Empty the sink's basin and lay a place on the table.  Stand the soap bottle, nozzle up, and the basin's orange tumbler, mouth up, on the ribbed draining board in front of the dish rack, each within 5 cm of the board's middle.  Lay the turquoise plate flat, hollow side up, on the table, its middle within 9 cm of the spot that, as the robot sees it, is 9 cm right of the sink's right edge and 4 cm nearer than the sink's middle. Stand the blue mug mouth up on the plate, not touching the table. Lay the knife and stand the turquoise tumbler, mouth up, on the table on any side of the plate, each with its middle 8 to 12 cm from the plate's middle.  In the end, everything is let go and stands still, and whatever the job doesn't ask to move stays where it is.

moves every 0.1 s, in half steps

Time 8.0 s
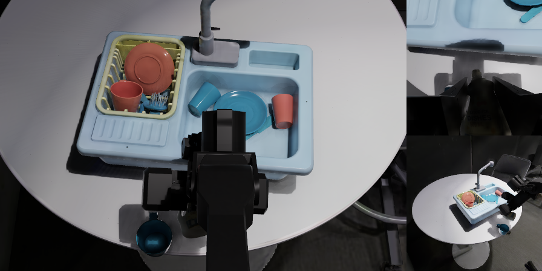C560 R495687329481590540598520501035

R501536510515520494500
R503512506510510499500
hold
R501494503
R499496502
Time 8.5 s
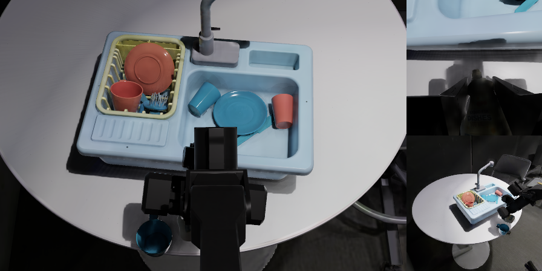C560 R496690330486588545598518495035

R499496502
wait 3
R500510504506504497500
R502518508512510495500
R502526508514514496500
R501528507513518498500
R500524504511516501500
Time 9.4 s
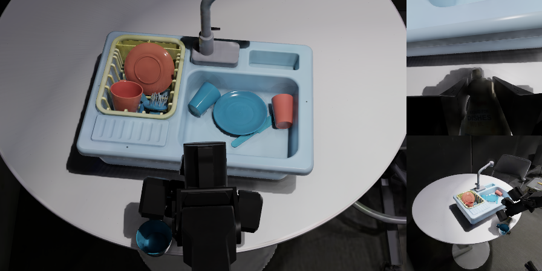C560 R495695331493583555598516489035

R500518504508516502500
R499516502506512501500
R500510504506510501500
R499508502
R500504500
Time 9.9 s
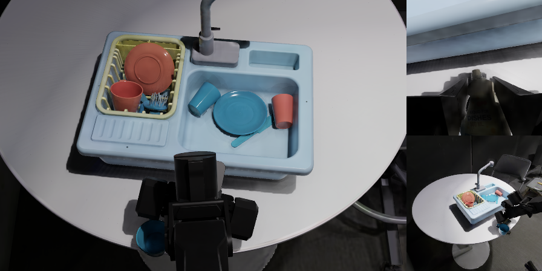C560 R495697332496580560597518482035

R501502498499500502530
R499502497499500502530
R500502500498500499519
R501502498
hold
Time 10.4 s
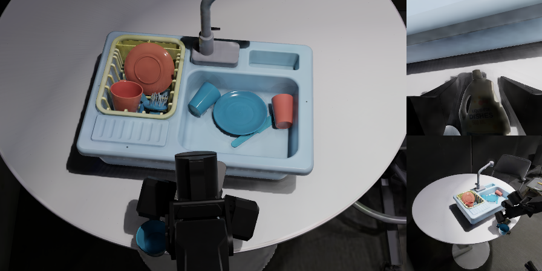C560 R495697332496581559597518481064

hold
hold
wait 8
R499500497487496495496
R496500491475490488500
R497498489468488487500
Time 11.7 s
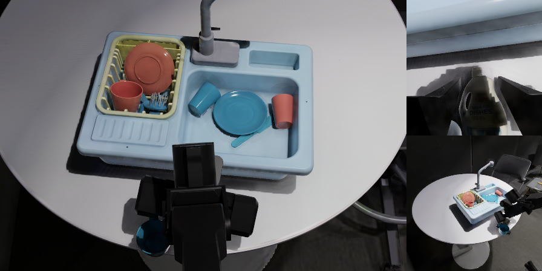C560 R495697331498586552598513483057

R496502486468490487500
R498498492475494491500
R498500492479494493500
R499502493488496498500
hold
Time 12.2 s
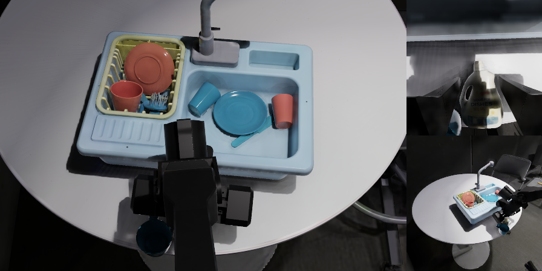C560 R494697329501594533599503488058

R503502499500502500495
R500500500500500500495
R500500500500500500492
R498502499500500500492
R500500500500500500492
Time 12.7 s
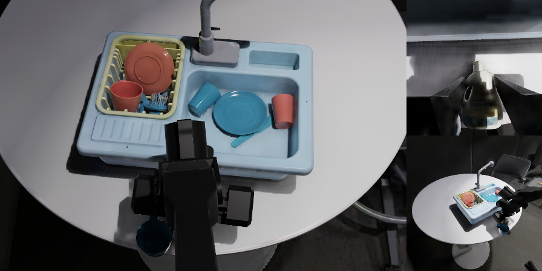C560 R494697329501594534599503488045

R502500501500500500492
R499500502500500500495
R500500500500500500492
R501502498500500500492
R501500498500500500495
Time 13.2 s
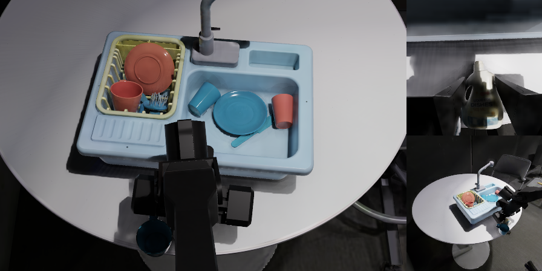C560 R494697329501594534599503488042

R500502500500500500495
R500500500500500500506
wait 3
R498492499501490494500
R499482497503480490500
R497466496510460482500
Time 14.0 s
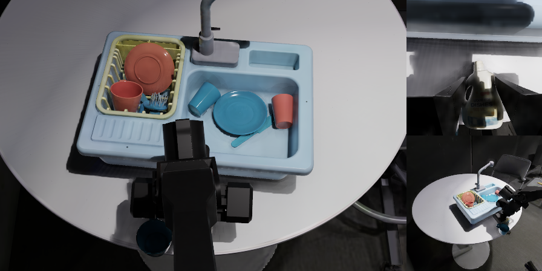C560 R494695328502594535600499498042

R497452494513446475500
R483428493530440475500
R468410496543442480500
R446406511563470502500
R434404528577494526500
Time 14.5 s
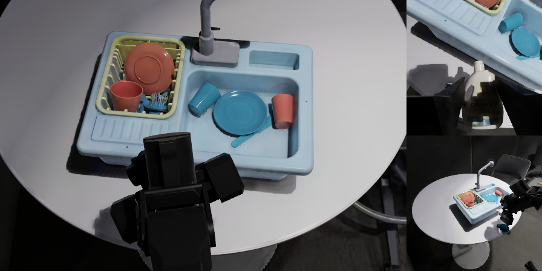C560 R486676330493575566593481532042

R436410542582512543500
R437412548582516545500
R442416552582516545500
R442418552583516541500
R445442554576512535500
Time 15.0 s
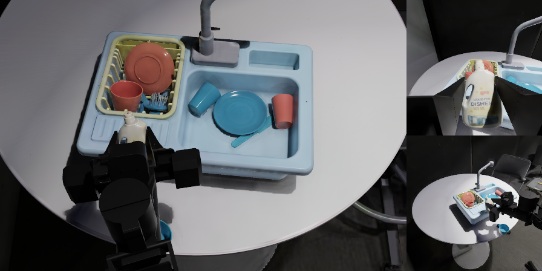C560 R470656343488508599599501512042

R448464553570510530500
R464486540548508517500
R477498526527506508500
R491500513512504502500
R499504506
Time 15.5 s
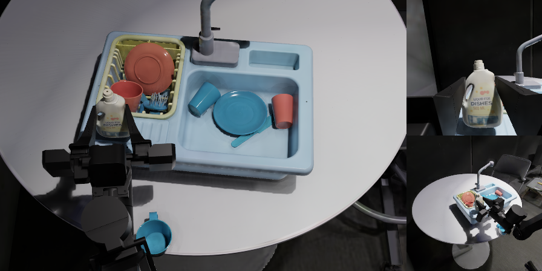C560 R463654351494477597599509508042

hold
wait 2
R494504506504500500500
R487510511506502501500
R487514516506504501500
R485516515504504500500
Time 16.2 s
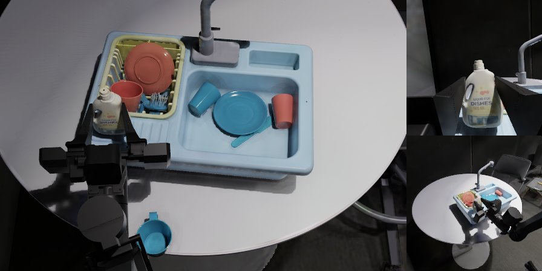C560 R461656353496473596599509507042

R487518511504504500500
R491514509504504502500
R494510506502504501500
R497506505
R498504504
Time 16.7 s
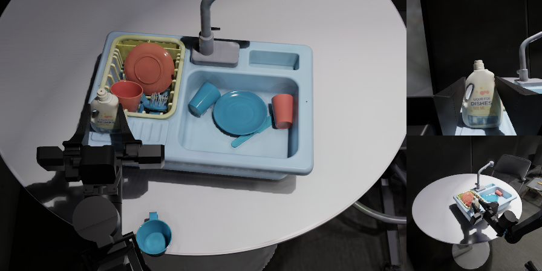C560 R460659355498471596600509504042

hold
R498500499501502498524
R498500499501502498524
R500498500500500500515
hold
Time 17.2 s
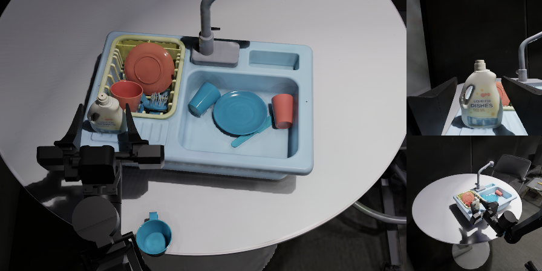C560 R460659355499471596600508503066

hold
hold
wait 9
R501490507497500501500
R501484514495498502500
R506458526493494505500
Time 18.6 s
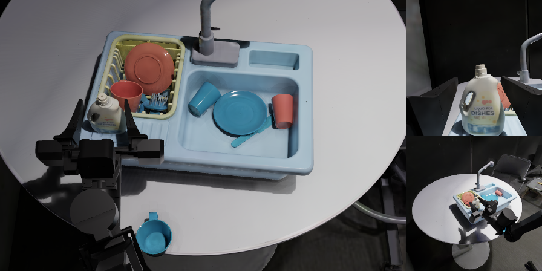C560 R460657356499473596600509504065

R510446535489492508500
R513432546486490513500
R518428551482488515500
R525444550478490515500
R532462550474490513500
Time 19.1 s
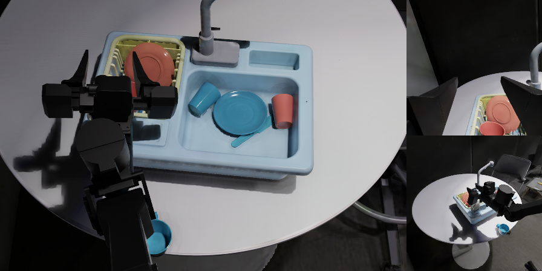C560 R464643368493486599597521510065

R540492547470492513495
R542510544467494514495
R558542543454496518492
R572564544442498523492
R588592528429502534492
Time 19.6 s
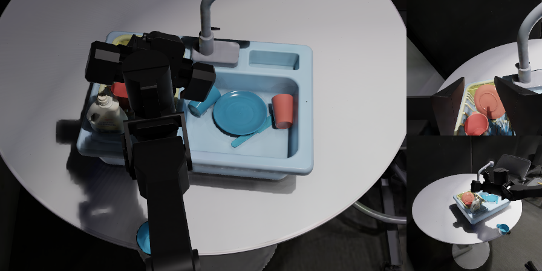C560 R479651380489526596591540499047

R597602515424506543500
R583596495433508539500
R565584481443506533500
R538558480462504520500
R521538487474502513500
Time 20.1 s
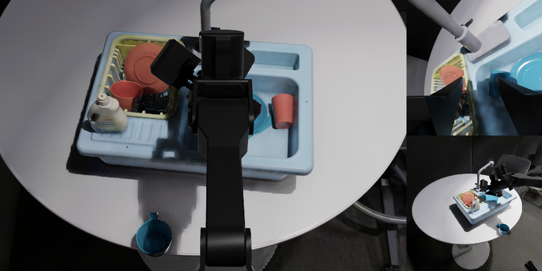C560 R496672377482565574576557469050

R508516493490500506500
hold
hold
hold
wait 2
R504510502496498503495
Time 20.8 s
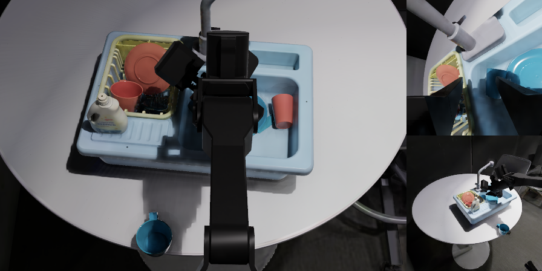C560 R497673377481566572575557468049

R510518503493498505495
R515534501486498508500
R516548500480500512500
R507542499483502514500
R503536499488504514500
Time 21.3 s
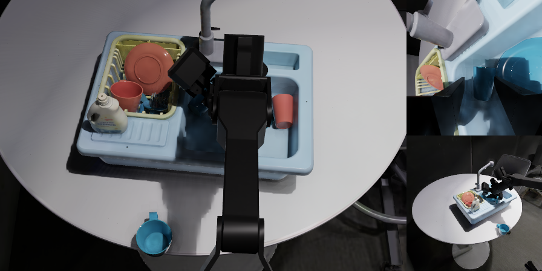C560 R500682376475573564570559461044

R496528503492504514500
R495518504495504513500
R495514504496504511500
R496514503498502508500
R499510502
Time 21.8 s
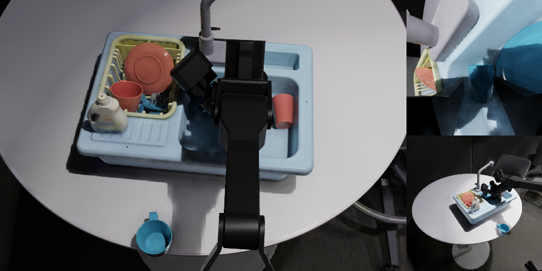C560 R498685377470572562564564457044

R500504500
R500502500497500501495
R500502500499500502495
R503502499500500500492
R501502498500500500492
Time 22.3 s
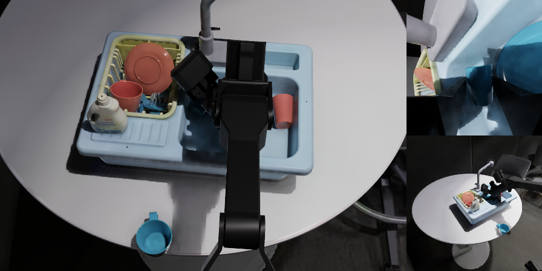C560 R498686377469572562563564457039

R501502498498500499495
R500500500500500500492
R502500501500500500495
R500502500500500500495
R500500500500500500506
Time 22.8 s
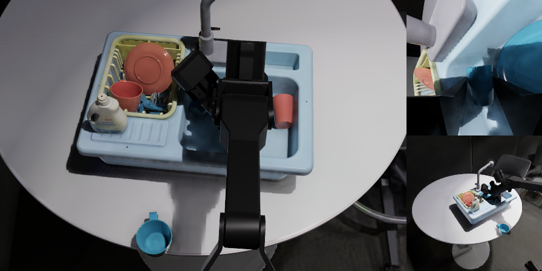C560 R498686377469572562563564456037

hold
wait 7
R503492499502498496500
R509484496506496494500
R515470490509490487500
R521458487512484482500
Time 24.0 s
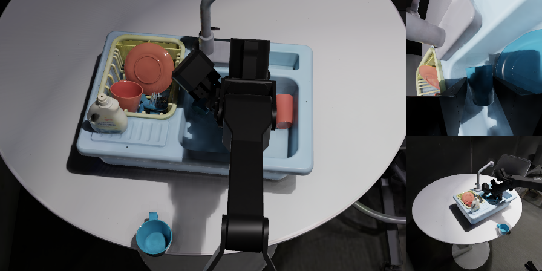C560 R500682376471571564569562462037

R545440484515490476500
R567430482516498470500
R599428490522512469500
R624434499528524470500
R634452510537524475500
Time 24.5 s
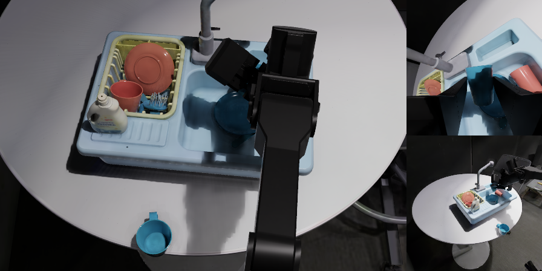C560 R522665374491563577581550468037

R640464515541522479500
R641484514542518477500
R643498510540518477500
R637524504532516479500
R627546501526512482500
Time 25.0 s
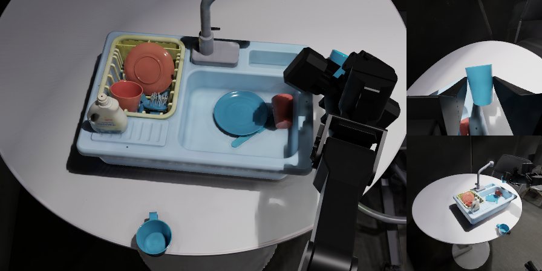C560 R554663377512535593585545472037

R605554496517510489500
R584552493514508496500
R562546495510504494500
R549544497509502491500
R535544499508500482500
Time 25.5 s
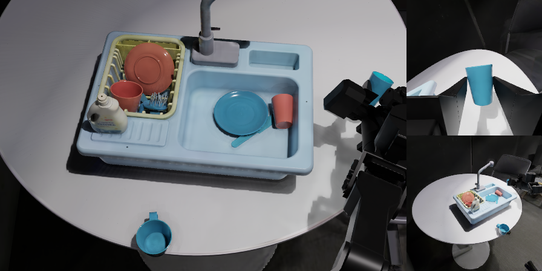C560 R576678376520522595587541472037

R525544500506500472500
R511538501505500471500
R506530501505502475500
R503516499502502488500
R503504499
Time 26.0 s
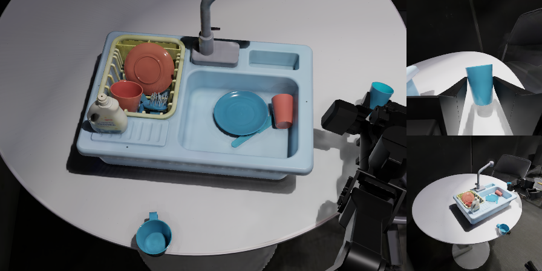C560 R578685376523515596593525474037

hold
hold
hold
R500508500505500491500
R500514500510498482500
R501528498510500478500
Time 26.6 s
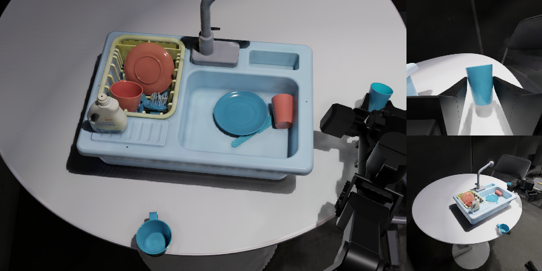C560 R578686376523509597595520475037

R501528498511500476500
R499524497508500482500
R501518498507500483500
R500514500504500489500
R500512500503502490500
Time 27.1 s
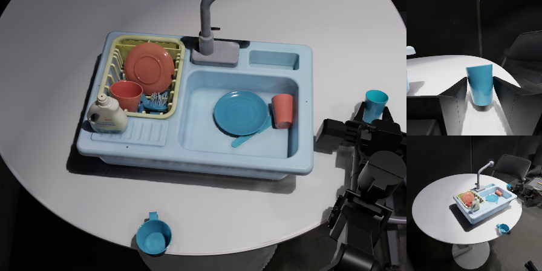C560 R578691375524500597597507476037

R500506500
R498506499
R500502500500500500521
R500502500500500500521
R500502500500500500513
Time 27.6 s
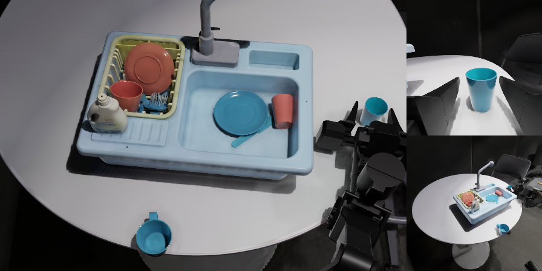C560 R578691375524498597597506476059

hold
hold
hold
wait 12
R501490498497498505500
R503480495493496508500
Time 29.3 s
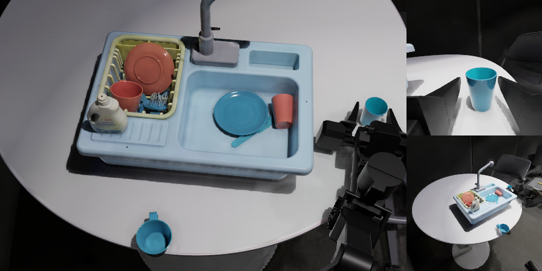C560 R578691375524500597597507476057

R498460495488490521500
R499444493487488532500
R482440490483490548500
R466440491480492557500
R429450495478496540495
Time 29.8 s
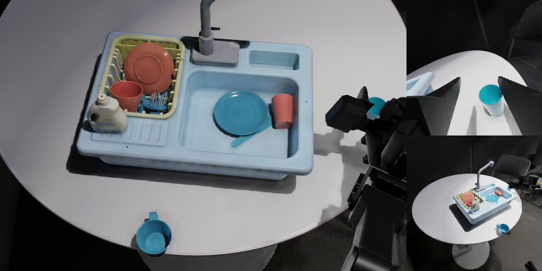C560 R574677373514520597590538479056

R404456500478500520495
R387462502479502493492
R384468500479502479494
R395478499479500475492
R412488497478500479500
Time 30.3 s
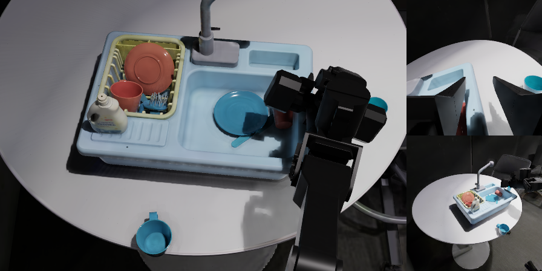C560 R547669374516537592593525474041

R422502496471502482496
R422512496466500483500
R427522496459502487500
R428530494456502489500
R433538493456504496500
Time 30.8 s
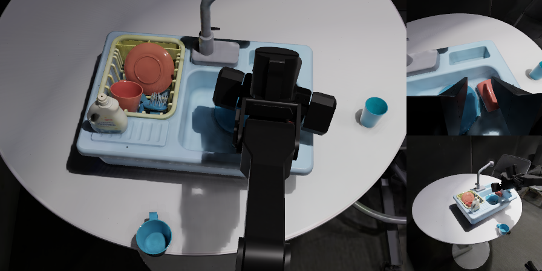C560 R529673372523562575595503469036

R434542491458504502500
R454530493471504507500
R466522495484502509500
R487512499493502505500
R496502500
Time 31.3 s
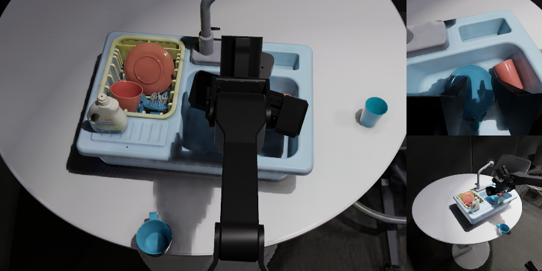C560 R520679371522576561594501465036

hold
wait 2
R497498501
hold
R491508500497502505495
R484514500492504510495
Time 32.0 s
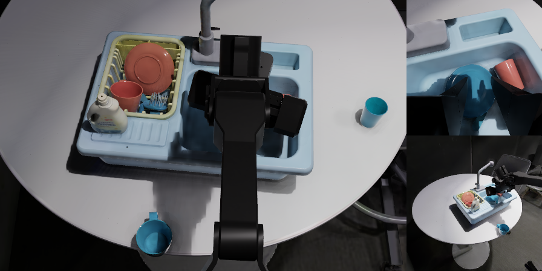C560 R519680371521577560594502465031

R470526501493504521492
R465536501495504529492
R467532502497500530492
R476526503499500527494
R483520502500500521492
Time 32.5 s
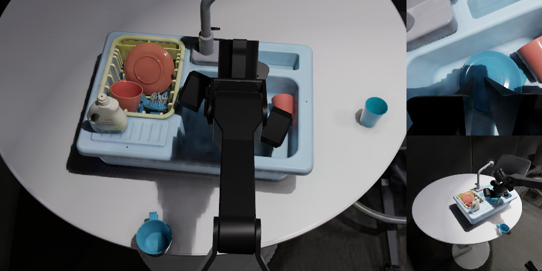C560 R512686371506582557591519463014

R486518501500500516495
R487514502499498513496
R491512500497498510495
R496504500
R498506499
